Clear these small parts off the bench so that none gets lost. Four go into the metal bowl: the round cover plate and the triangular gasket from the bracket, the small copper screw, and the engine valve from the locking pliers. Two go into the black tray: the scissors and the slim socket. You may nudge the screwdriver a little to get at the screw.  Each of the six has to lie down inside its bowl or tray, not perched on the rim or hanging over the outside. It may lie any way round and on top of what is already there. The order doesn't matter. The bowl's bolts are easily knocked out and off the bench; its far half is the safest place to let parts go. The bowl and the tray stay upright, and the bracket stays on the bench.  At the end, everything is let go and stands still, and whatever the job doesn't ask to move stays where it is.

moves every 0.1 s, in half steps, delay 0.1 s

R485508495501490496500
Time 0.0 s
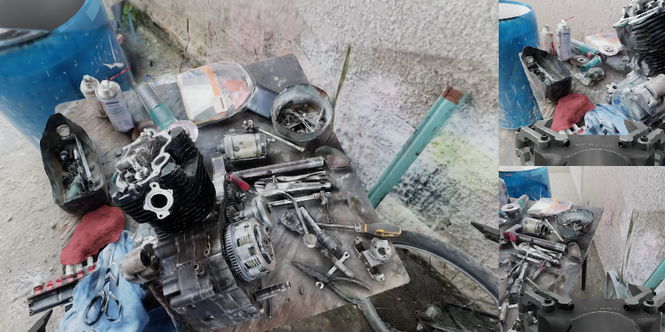C561 R620669318454558567584503555103e643640180 L403671272517557581598499480104e433638136

R467518491502480492500
R438536482503464486486e524452512
R416546473506448483486e533446526
R403556466504440480480
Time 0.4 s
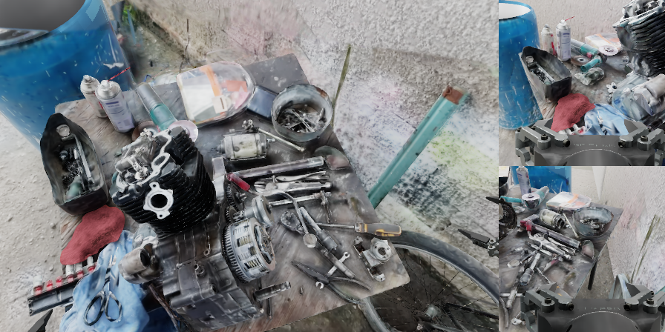C561 R611674315446559559571495570096e646635182 L403671272517557581598499480104e433638136

R405554468505440479487
R403552468505438479482
R403550468507438479487
R405552468507438479481
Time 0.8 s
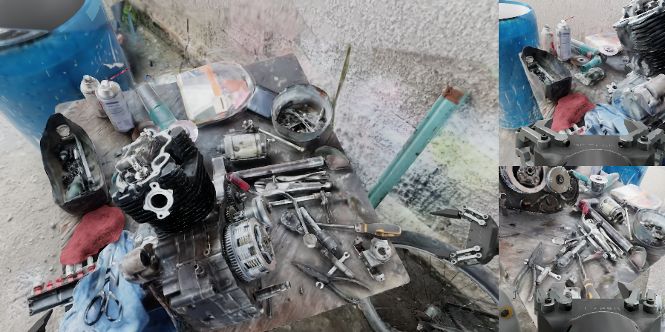C561 R589686308434568533527481594071e656628198 L403671272517557581598499480104e433638136

R403552466505438479487
R403550466505436479480
R403548466505436479486
R405548466505438479483
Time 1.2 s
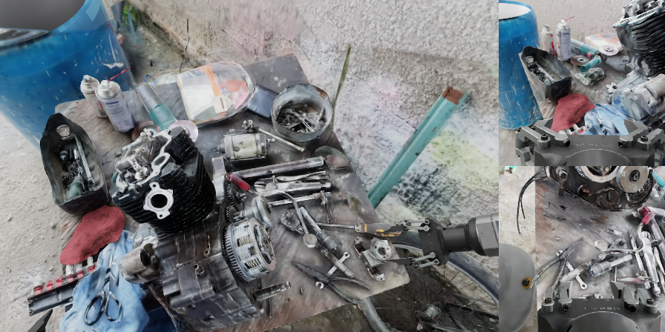C561 R573695303436577509485476596052e662623220 L403671272517557581598499480104e433638136

R403546466505438479489
R406546464505436477486
R409544465505436477490
R417540469503438476484
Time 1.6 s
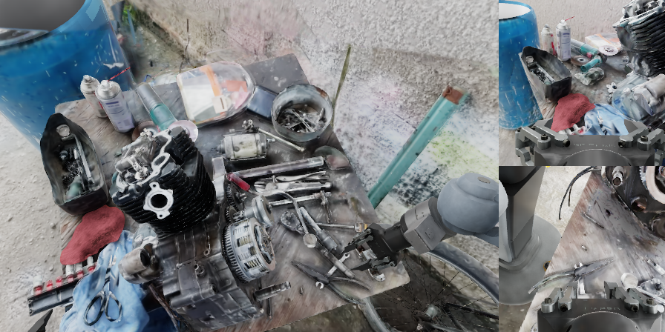C561 R553704297451586486441479578035e659615257 L403671272517557581598499480104e433638136

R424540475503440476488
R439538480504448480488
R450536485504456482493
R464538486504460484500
